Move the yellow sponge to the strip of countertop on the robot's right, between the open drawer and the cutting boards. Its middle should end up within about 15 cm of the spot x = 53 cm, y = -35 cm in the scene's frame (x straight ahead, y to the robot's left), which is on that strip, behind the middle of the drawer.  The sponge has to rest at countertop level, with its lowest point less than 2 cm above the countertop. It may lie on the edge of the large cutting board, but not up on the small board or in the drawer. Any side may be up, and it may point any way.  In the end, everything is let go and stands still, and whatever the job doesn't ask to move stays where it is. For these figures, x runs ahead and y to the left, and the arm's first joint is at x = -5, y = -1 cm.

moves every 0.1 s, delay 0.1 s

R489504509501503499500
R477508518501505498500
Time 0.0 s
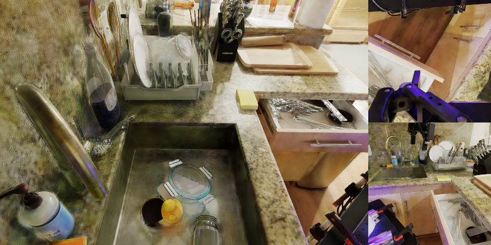C543 R633554365486598483416479449089e684478264

R457517533502509497500
R441524545502512496500
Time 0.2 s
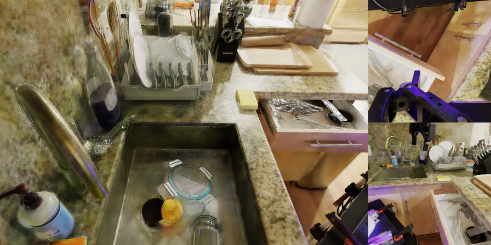C543 R631555367486598485415481451089e683477266

R431529553502515495500
R428533558501516495500
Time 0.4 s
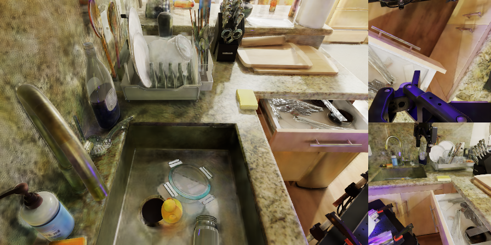C543 R623558372487598488412483456089e679475271

R428536560501516495500
R429539560501516496500
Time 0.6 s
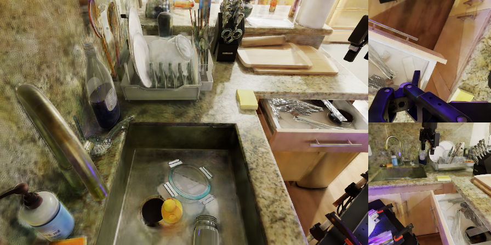C543 R613564379489599491408487462089e672472280

R430541559501517496500
R431543558501517496500
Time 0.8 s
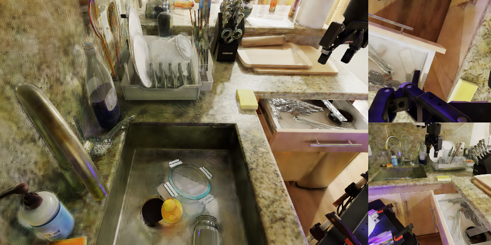C543 R604570387491599493405490469089e665472290

R432546557502517496500
R432549556502517496500
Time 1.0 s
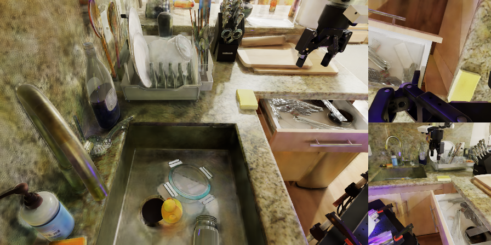C543 R592578396494600495402493479089e655473302

R435553555502516496500
R437556555503516495500
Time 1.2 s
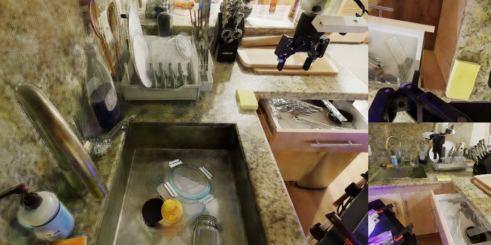C543 R585584401495600496401494485089e649475309

R445554550503515495500
R452551546503513495500
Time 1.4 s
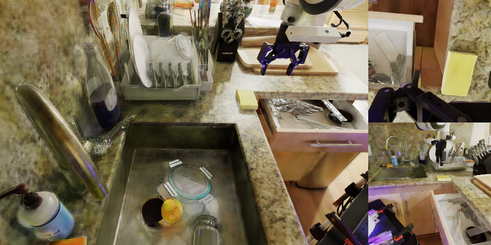C543 R575594409497600497400497495089e639481319

R464540537503509496500
R473530530502506497500
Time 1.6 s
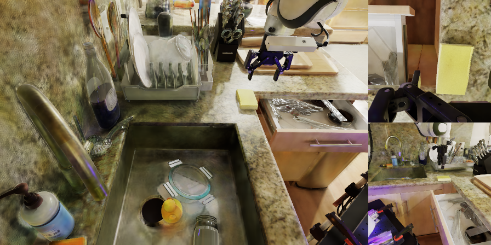C543 R570600412498600498400498499089e634485324

R483516522502504498500
R490505516502502499500
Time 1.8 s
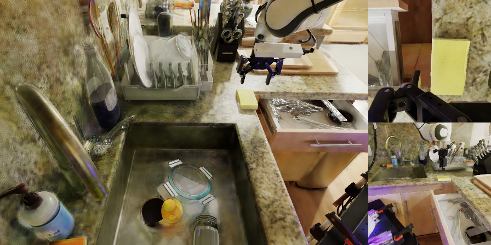C543 R566607416500600498400500502089e630490328

R495498511
R498496508
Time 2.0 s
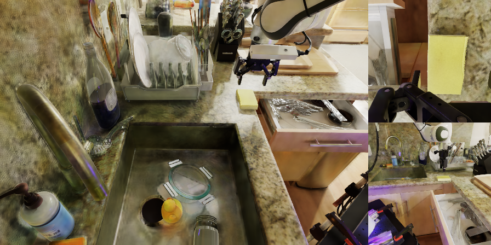C543 R565607417500600498400500502089e629491329

R499496506
R500497505
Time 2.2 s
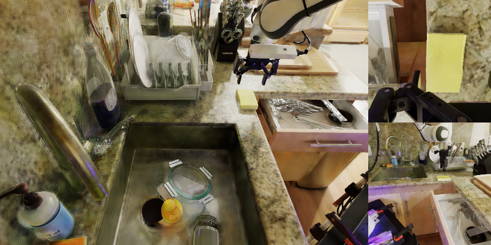C543 R564607417499600499400499502089e629492330

R500498504
R500500502
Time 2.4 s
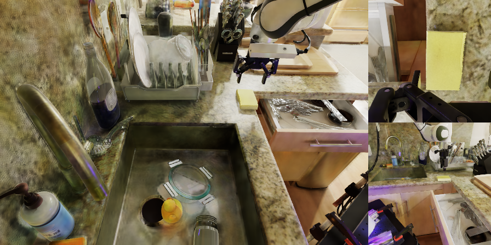C543 R564606418500600500400500503089e629492330

hold
hold
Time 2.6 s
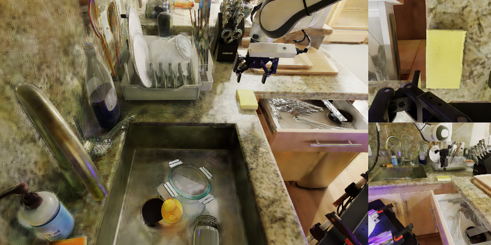C543 R564606419500600500400500503089e629492330

hold
hold
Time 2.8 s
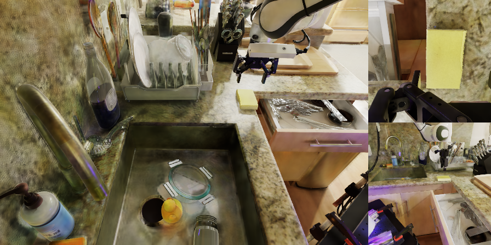C543 R564606419500600500400500503089e628492330

hold
hold
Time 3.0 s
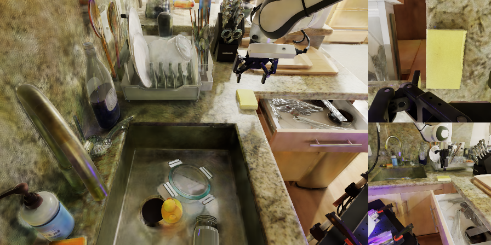C543 R564606419500600500400500503089e628492330

hold
R503508500
R505517502
R506527502
R505535503
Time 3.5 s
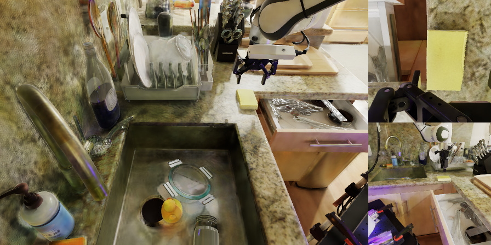C543 R565608418501600499400501503089e628493331

R503540504
R502541503
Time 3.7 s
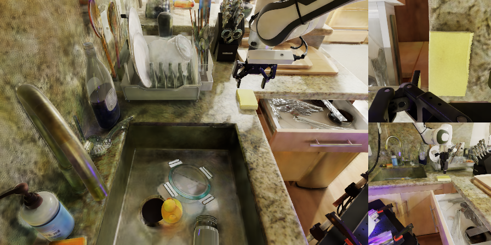C543 R566615419502600499400502503089e626495333

R501536502
R501530502
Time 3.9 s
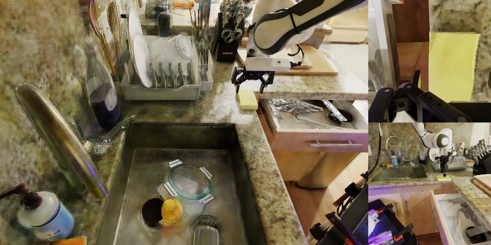C543 R566619419502600499400502503089e625497334

R501521501
R500514501
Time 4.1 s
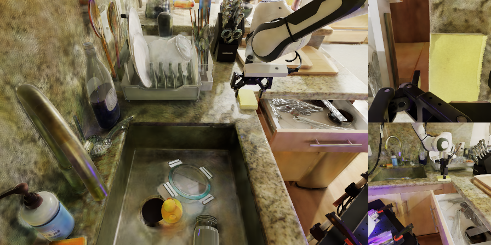C543 R566625419503600499400503503089e624499335

R500508501501500503500
R500505501501500503500
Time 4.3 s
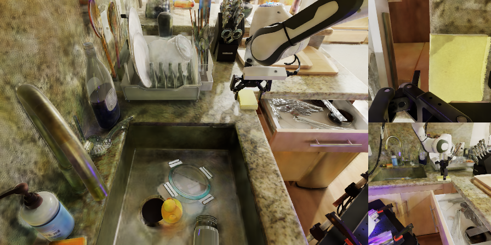C543 R566626419503600499400503503089e623500336

R499503500501500503500
R500502500501500503500
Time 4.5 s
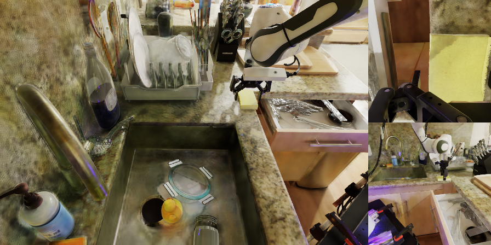C543 R566627419503600499400503503089e623500336

R500502500501500503460
R500502500501500503460
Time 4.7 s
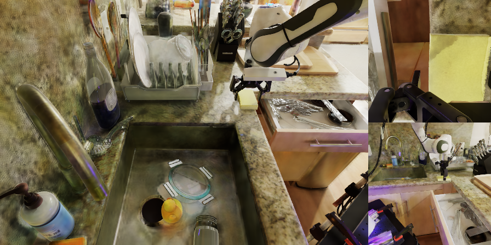C543 R566627419503600499400503503088e623500336

R500502500501500503460
R500502499500500502460
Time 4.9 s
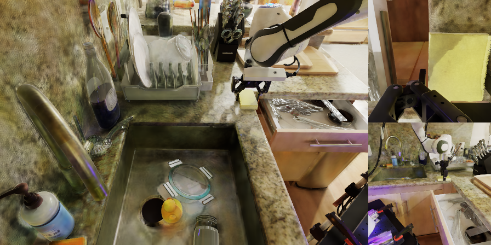C543 R566627420502600500400502503067e623500336

R501501497500500502460
R502503496499500501460
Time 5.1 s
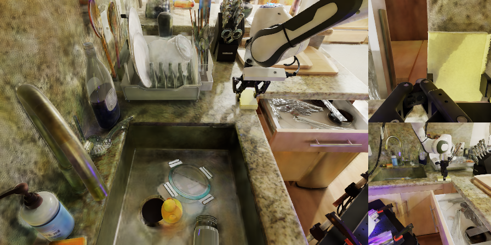C543 R566627420501600500400501504059e623500336

R502503496499500501460
R502503496499500501460
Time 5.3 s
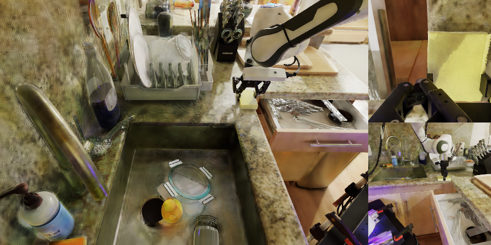C543 R566627420501600500400501504059e624500336

R503492496
R504482497
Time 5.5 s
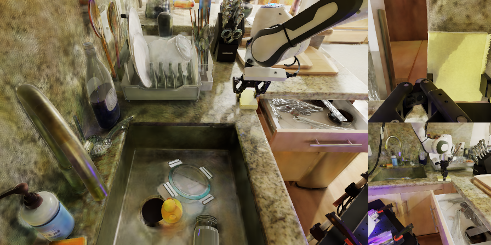C543 R566627420500600500400500504059e624500336

R512467500
R519453504
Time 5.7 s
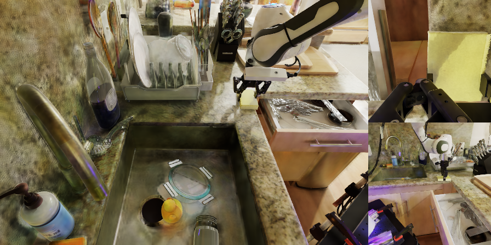C543 R566626420500600500400500504059e624499336

R517457503
R513467500
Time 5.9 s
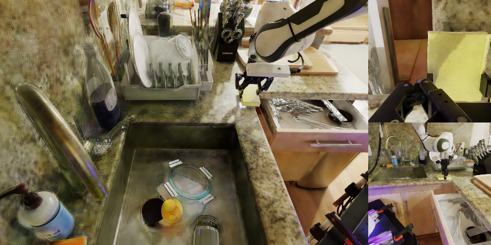C543 R568622422499600501400499504059e626497335

R507479496
R503489494
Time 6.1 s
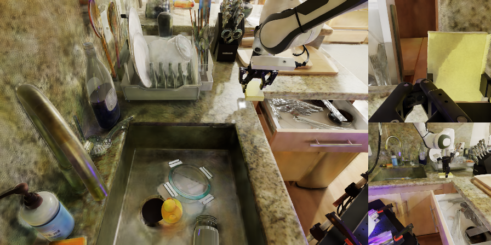C543 R570617423499600501400499504059e628495334

R502492495
R501491496
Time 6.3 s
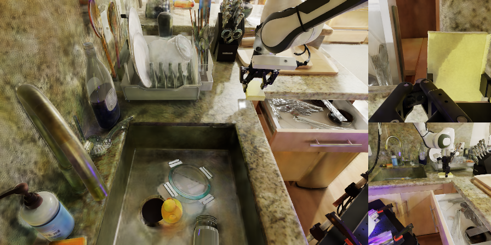C543 R570617422499600501400499504059e628495334

R500491497
R499491499
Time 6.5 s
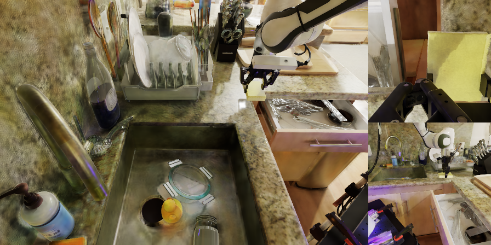C543 R571616421500600500400500504059e628494333

R500494501
R500497502
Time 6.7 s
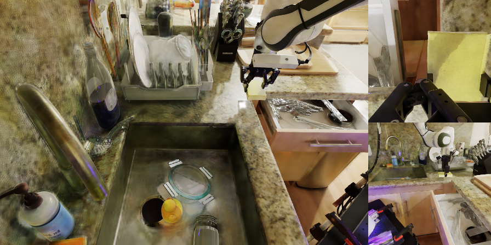C543 R570615421500600499400500504059e629494333

R501500503
R500502503
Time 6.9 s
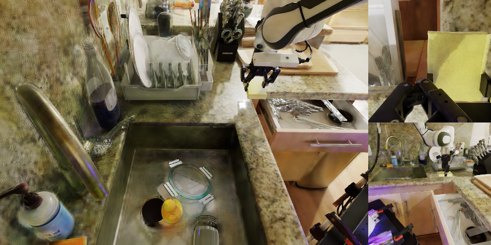C543 R571614421500600499400500504059e629493332

R499502502
R499502502
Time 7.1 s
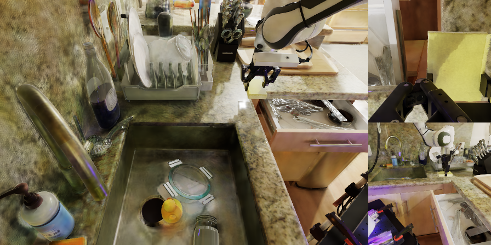C543 R571614421500600499400500504059e629494332

R499502502
R499502502
R499502502
R499502502
R499502502
R499502502
R509498506500506500490
R520495510500512500490
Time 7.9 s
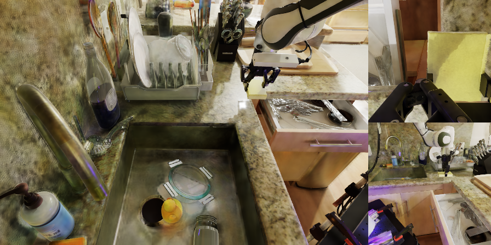C543 R571615421500600499400500504059e629494333

R537491516500522500490
R550488520500530501490
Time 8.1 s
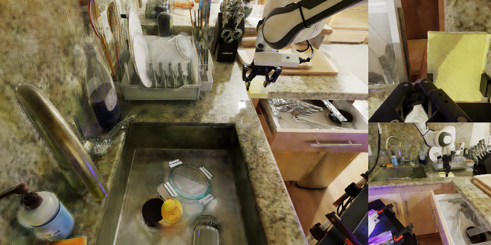C543 R574615423501600500400501509059e629494333

R558486520500535501490
R562485519499537502490
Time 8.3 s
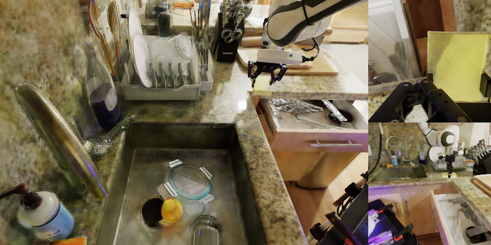C543 R581614428502600501403501524059e630494334

R563486516499538502490
R562488513499539502490
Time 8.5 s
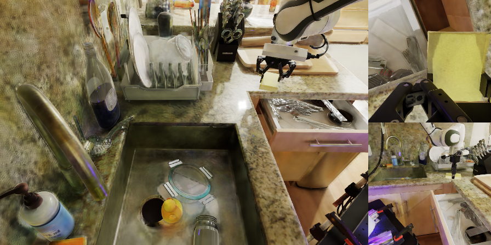C543 R594612434502600501411501545059e633493335

R562490512499539502490
R561492511499539502490
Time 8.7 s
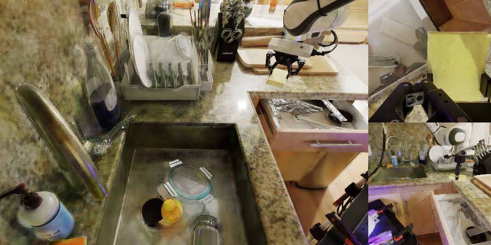C543 R603610439502600501421501561059e635493335

R560493512499539503490
R560495513499539503490
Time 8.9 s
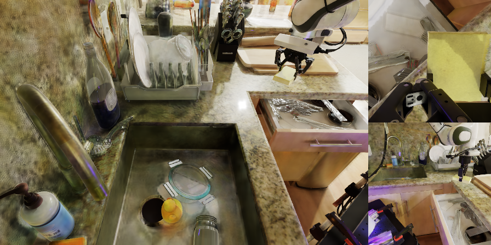C543 R611610441502600501431501572059e636493336

R559497514499539502490
R559500517500539502490
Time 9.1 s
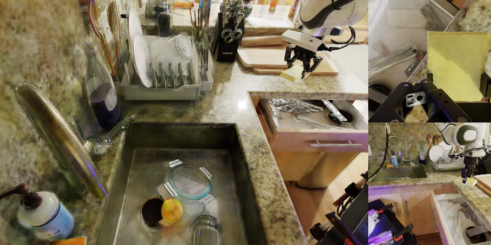C543 R621609444502600500445501584059e638492337

R557506519500539502490
R556512522500538502490
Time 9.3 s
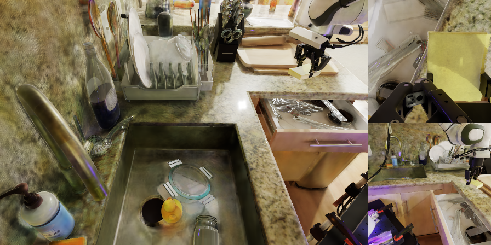C543 R630608447501600500462500593059e640493338

R548522520499533502490
R539531518499529501490
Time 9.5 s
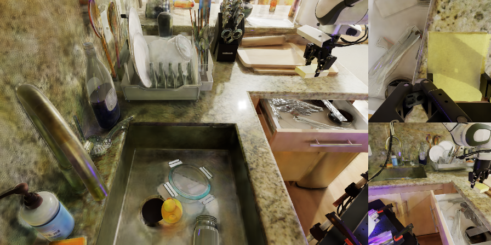C543 R639610450501600501480500598059e642494340

R524536513499519501490
R512539510500512501490
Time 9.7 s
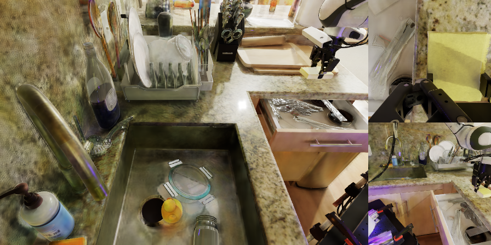C543 R646614452501600500492500600059e642497344

R503534508501507501490
R500528507502505501490
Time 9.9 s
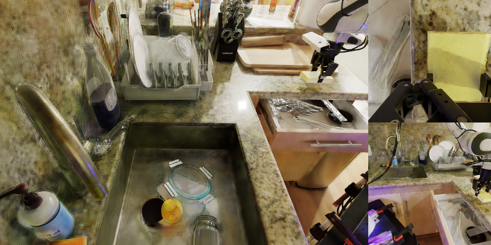C543 R648619452501600498497502600059e642500346

R498520506502504502490
R497514506502503502490
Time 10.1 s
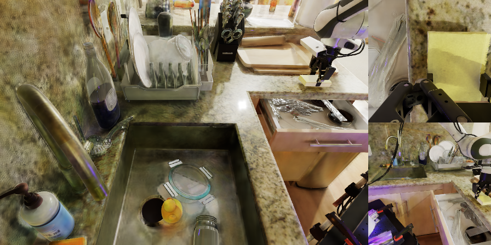C543 R649623452502600498498502600059e641502348

R497508505502503502490
R498504505502503502490
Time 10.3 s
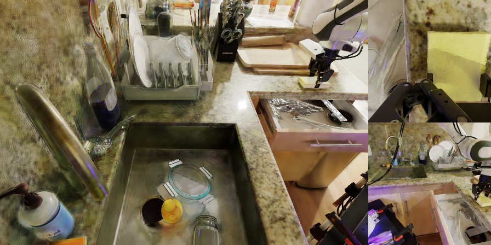C543 R648625453502600498498502600059e641503349

R498503505502503503490
R498502504502503503490
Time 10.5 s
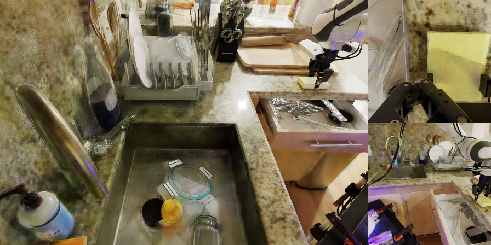C543 R648626453502600498498502600059e640503349

R498503504502503503490
R498503503502503502490
